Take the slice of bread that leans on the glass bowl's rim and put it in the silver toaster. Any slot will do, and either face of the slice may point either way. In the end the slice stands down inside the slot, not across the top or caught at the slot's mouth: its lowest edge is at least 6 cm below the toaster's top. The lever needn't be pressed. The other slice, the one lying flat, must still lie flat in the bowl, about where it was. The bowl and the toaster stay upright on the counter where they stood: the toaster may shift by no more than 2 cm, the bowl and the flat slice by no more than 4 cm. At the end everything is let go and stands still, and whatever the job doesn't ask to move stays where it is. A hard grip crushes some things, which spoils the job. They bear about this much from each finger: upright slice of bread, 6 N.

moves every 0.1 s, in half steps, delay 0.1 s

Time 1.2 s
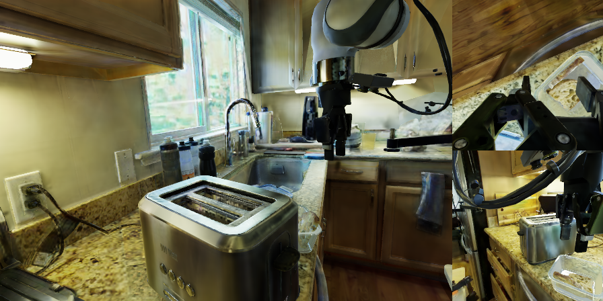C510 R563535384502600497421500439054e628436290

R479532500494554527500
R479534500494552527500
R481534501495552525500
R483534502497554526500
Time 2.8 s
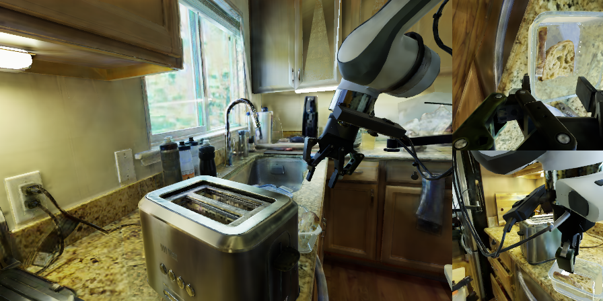C510 R554551384465594503407465507054e628436291

R497502501500508504500
R497500501501506503500
R497500501501506503500
hold
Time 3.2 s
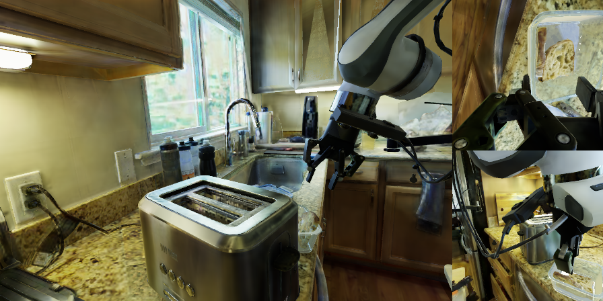C510 R554552384464593503407464509054e628436291

hold
hold
hold
hold
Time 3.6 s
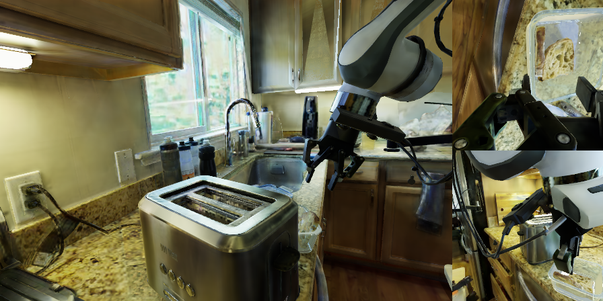C510 R554552384464593504408464511054e629436291

hold
hold
R499508490499500502477
R496520482499502502477
R492538477499502502481
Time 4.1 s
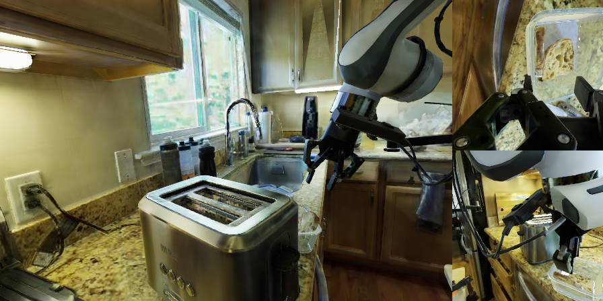C510 R553552384463593504408463512046e629436291

R489552478500502500491
R486560485
R483566493
R485564503
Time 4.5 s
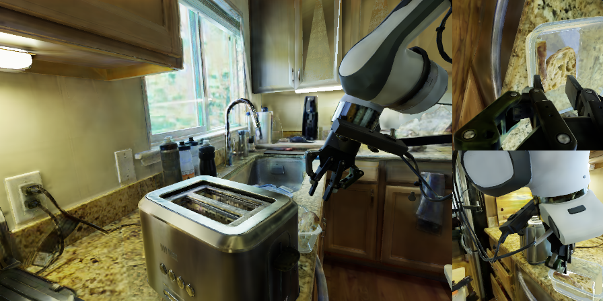C510 R551558380462592505409462515032e628436293

R485562510502494497500
R488554514502494497500
R489544515502494497500
R493532517502494497500
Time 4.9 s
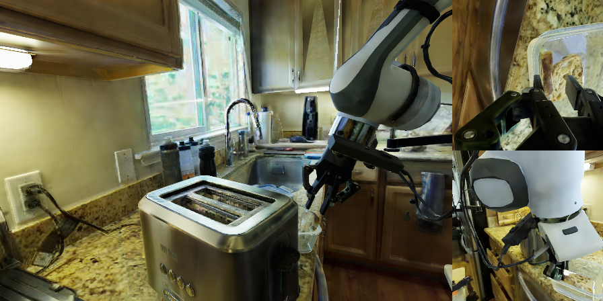C510 R549566379462592505409462516032e623436298

R492524518502494497500
R494516519502494497500
R495512518501494498500
R496510516501494498475
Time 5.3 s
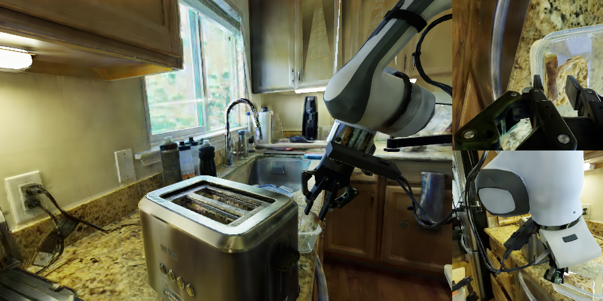C510 R548569379462593504409462516032e620436300

R496508516501494498475
R497508514502494497479
R497506514502494497489
R498508512
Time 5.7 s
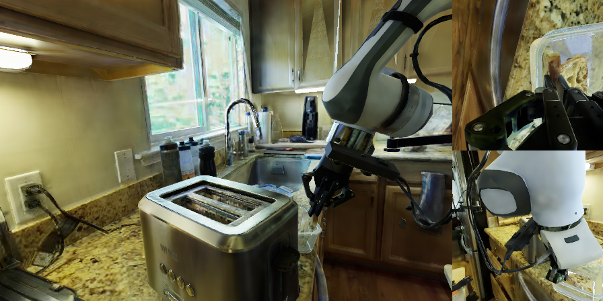C510 R548569380462593504409462515008e619436301

R498508508
R500506504
hold
hold
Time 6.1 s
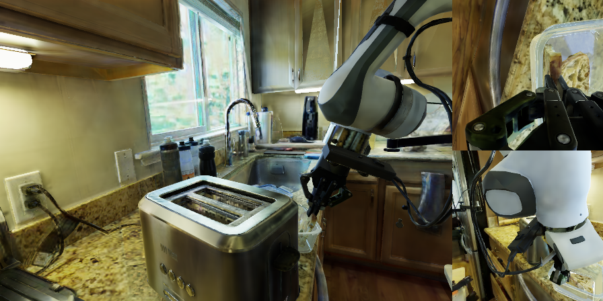C510 R548570381464593505408463513007e617436302

R500498496
R500498496
R500498496
R503490495
R506484494
R510466494
R516448493
R517420494
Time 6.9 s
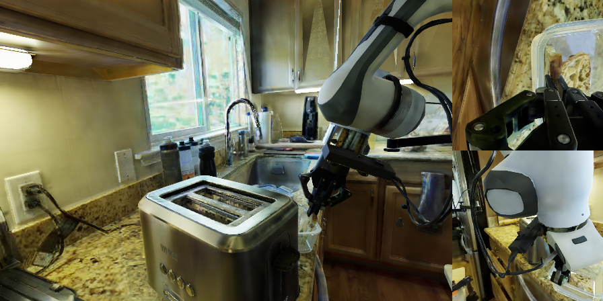C510 R548569382464593504408464512007e618436301

R518398492
R516388488
R514386487
R512416486
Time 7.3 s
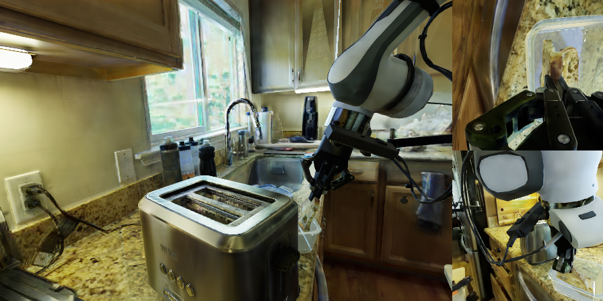C510 R550558382464593503408464512007e624436295

R511446488
R511474488
R510490490
R509494492
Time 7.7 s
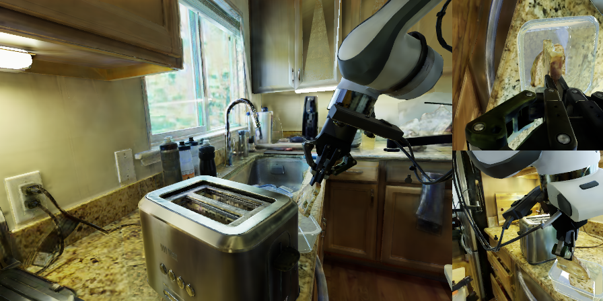C510 R550550382462592503408462512007e630437290

R509494492
R508494491
R507494492
R504494493
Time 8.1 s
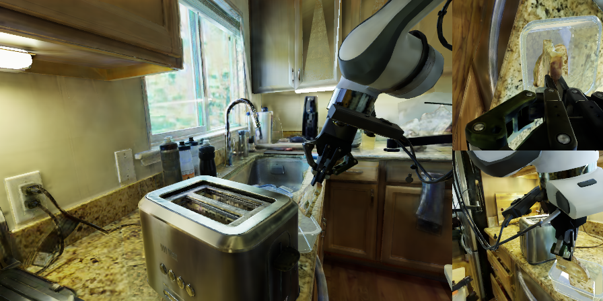C510 R551550381464593504408464513007e630437289

R503496495
hold
hold
hold
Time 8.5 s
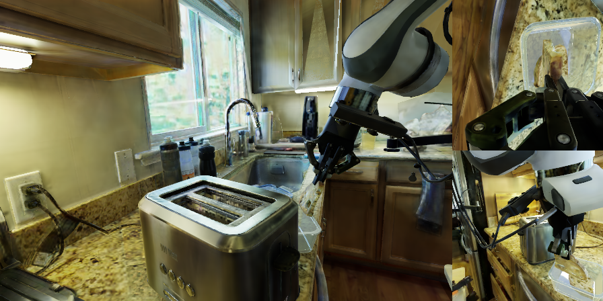C510 R551549380463593504408463513007e631437288

hold
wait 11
R499480502501494498500
R497458501502488497500
R492420498504478493500
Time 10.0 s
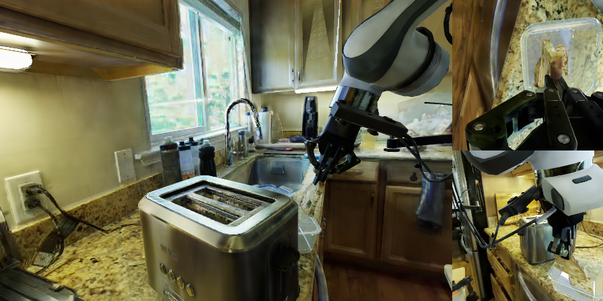C510 R551549380464593504408464512007e631437287

R487388495505472491500
R475366483507464488500
R464358475508458486500
R445370464507454483500
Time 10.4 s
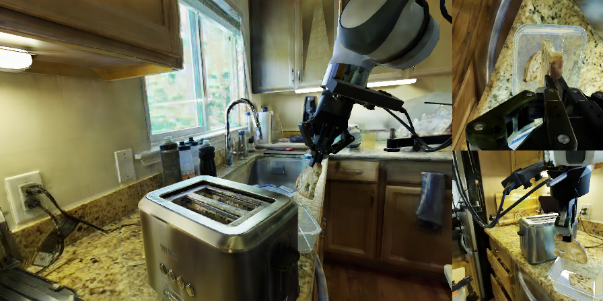C510 R548535379469595501405469497007e633437285

R431386456507452483500
R420414455507452483500
R417438455506454485500
R425458467505460487500
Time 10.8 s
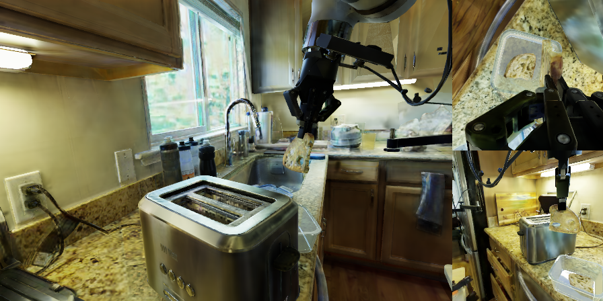C510 R539518372477597499406478476007e633438283

R423472470503460486500
R419480468503460486500
R421484469503462486500
R416488466503462486500
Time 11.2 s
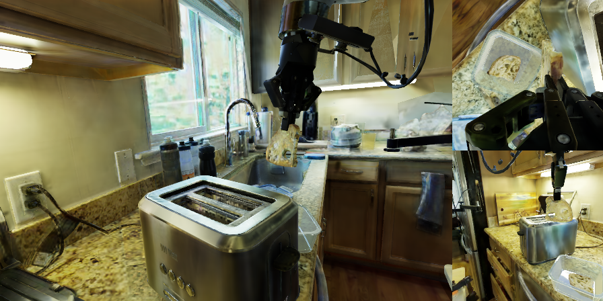C510 R529513366484599498410485459007e628437286

R412490464503460486500
R412492464502462488500
R411496463502462488500
R413498467502466488500
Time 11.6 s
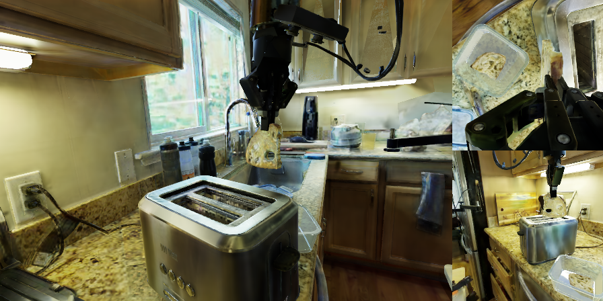C510 R518512359491600499417492445007e621436290

R422500472501468489500
R431500475500472491500
R449500485499478493500
R459500488500482496500
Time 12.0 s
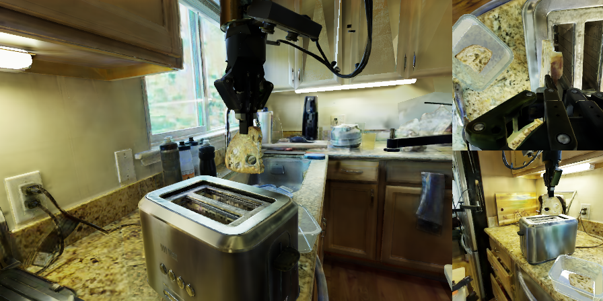C510 R508513354496600500425497434007e614436294

R464498491500484496500
R467498488499486497500
R467498488499486497500
R470498488499488497500
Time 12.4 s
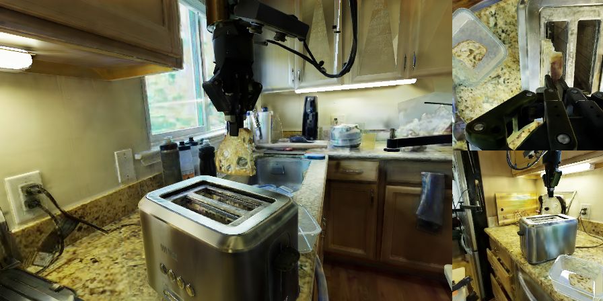C510 R503513352498600500428499431007e610436296

R472500489499488497500
R474500490499488497500
R475500491501488498500
R481500494501490498500
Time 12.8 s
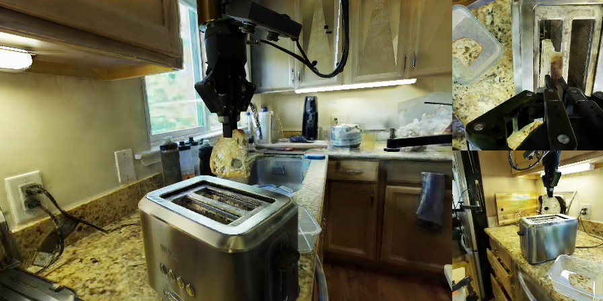C510 R501513351499600500429500429007e608436297

R484498496501490498500
R488498498498492499500
R489498499498492499500
R490498497498494499500
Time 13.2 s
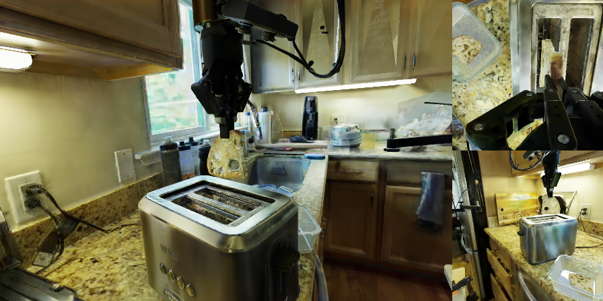C510 R500513350500600501430501428007e607437297

R490498497498494499500
R492498498
R494498499
hold
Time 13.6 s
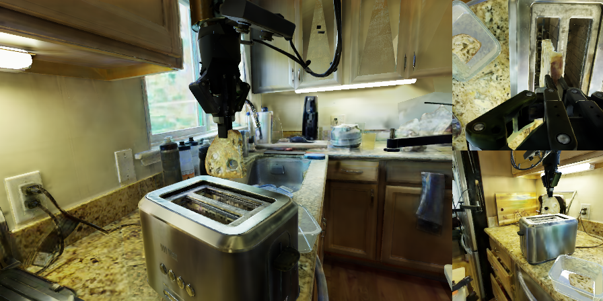C510 R499513350501600500432501427007e606437298

hold
hold
hold
hold
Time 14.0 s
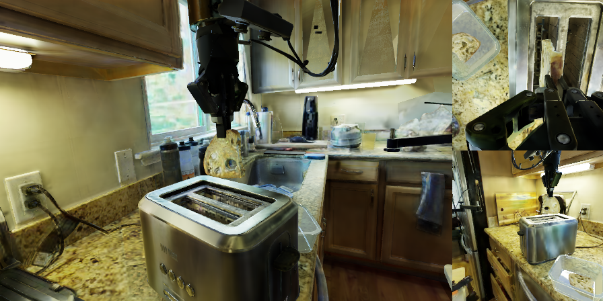C510 R498513350501600500432501426007e606437298

R502508497
R501516494
R500534491
R500552491499502502500
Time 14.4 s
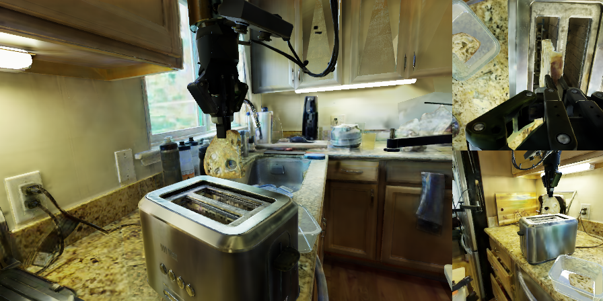C510 R498514350501600500433501426007e606437298

R501570494
R498584496
R497588498502504505500
R497582498502504505500
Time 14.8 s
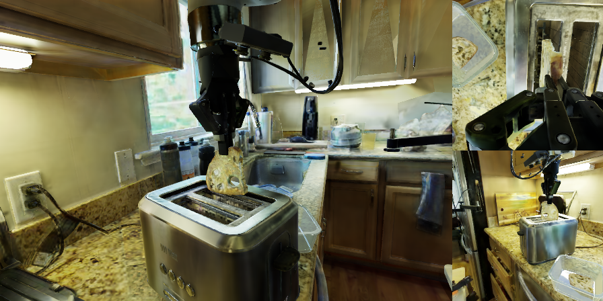C510 R499522349502600499433501426007e604437299

R498566496502504505500
R499554497502504505500
R499544497502504505500
R499538497502504505500
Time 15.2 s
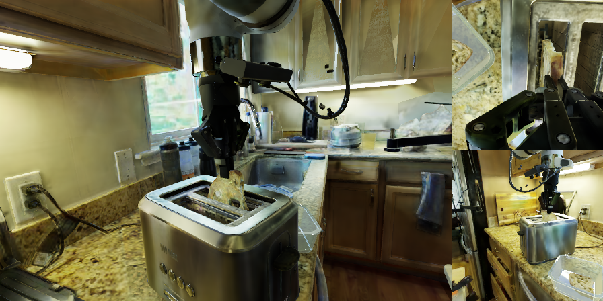C510 R499532349503600499433501426007e603438300

R497532498502504505500
R497528498503504506500
R497526498503504506500
R497526498503504506500
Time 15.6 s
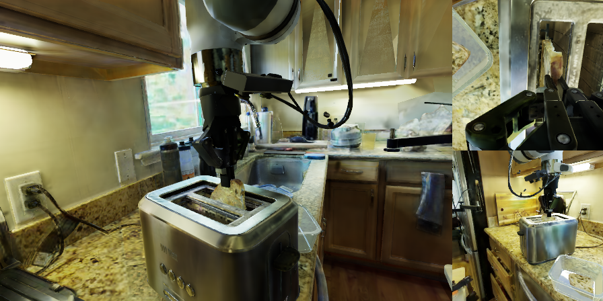C510 R499536349503600499433501426007e602438300

R498524499502504505500
R498522499502504505500
R498522499502504505500
R498516499502504505500
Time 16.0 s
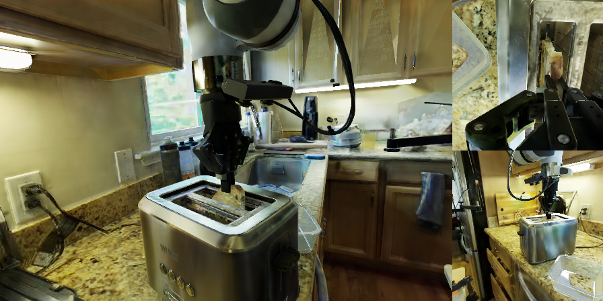C510 R498538349503600499433501426007e601438301

R498512499502504505500
R498510499502504505500
R498508499502504505500
R498508499503504506500
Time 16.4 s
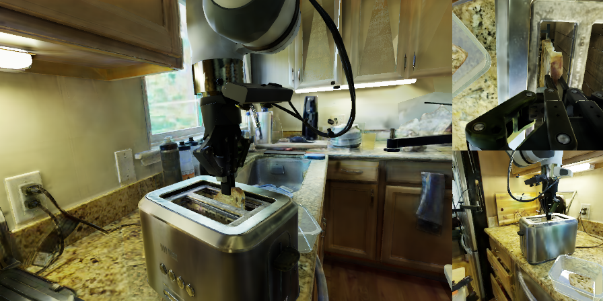C510 R498539349502600499433501426007e601438301

R499506497502504505500
R502502497
R504498498
R505494496
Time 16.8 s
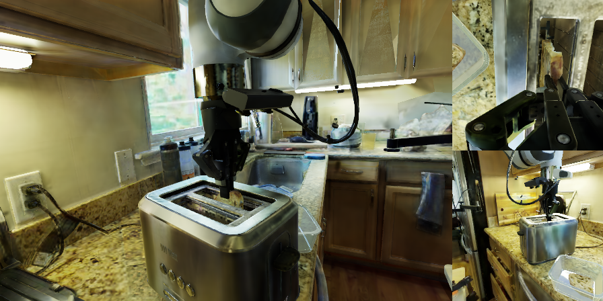C510 R498541349501600500432500426007e601438301

R505492496
R502494497
R502496497
hold
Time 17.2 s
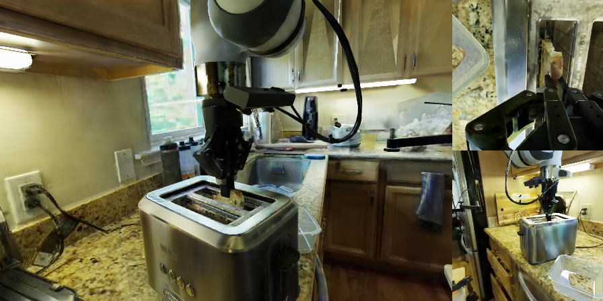C510 R498540349500600500432500427007e602438300

hold
hold
hold
hold
R499500502500500500515
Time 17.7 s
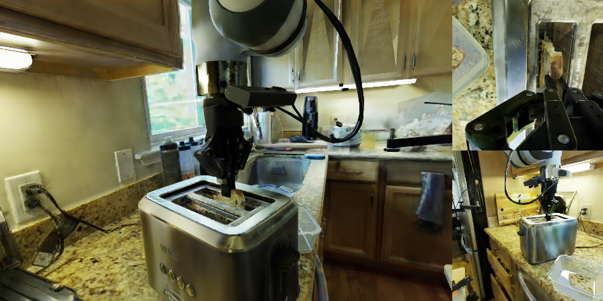C510 R498540349500600500432500427007e602438300

R499500502500500500515
R499500502500500500511
hold
hold
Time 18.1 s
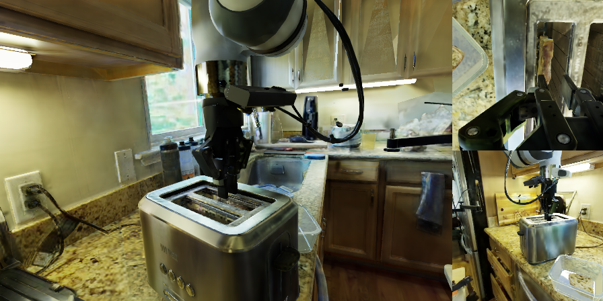C510 R498540348499600500431499427022e602438300

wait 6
R501486503
R501472503
R501442503
R501416498
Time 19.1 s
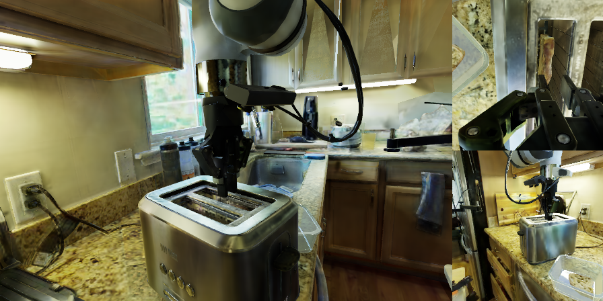C510 R498539349499600500431499428022e603438300

R512390491
R522378485
R522408485
R516442488
